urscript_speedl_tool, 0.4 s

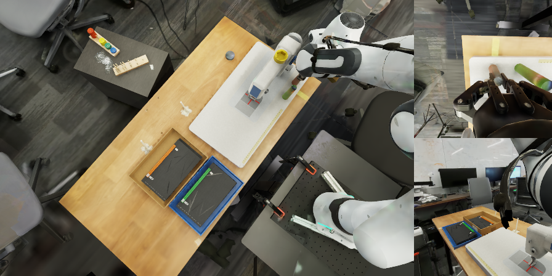R 415 898 450, 0 100 0, -61 0 -80, 25. Camera 1007, 0 98 19, 100 0 0

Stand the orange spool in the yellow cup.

speedl(in_tool([-0.003, 0.004, -0.153, 0.01, -0.01, 0.00]), a=5)
rq_move(255)
